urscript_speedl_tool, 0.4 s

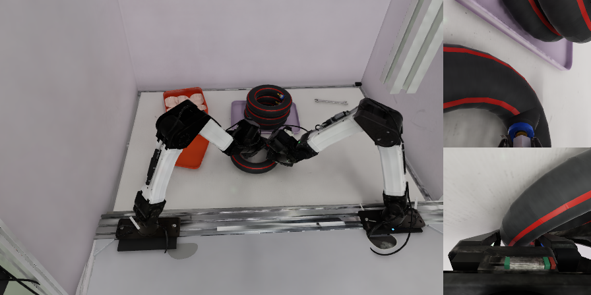R 209 914 874, -17 70 69, -93 -34 12, 45. L 157 889 905, 53 58 61, 68 -73 10, 12. Camera 939, 0 71 71, 100 0 0

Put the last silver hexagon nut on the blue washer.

speedl(in_tool([0.000, 0.000, 0.000, 0.00, 0.00, 0.00]), a=5) # right
rq_move(159) # right
speedl(in_tool([0.000, -0.004, 0.002, 0.00, 0.01, 2.05]), a=5) # left
rq_move(255) # left
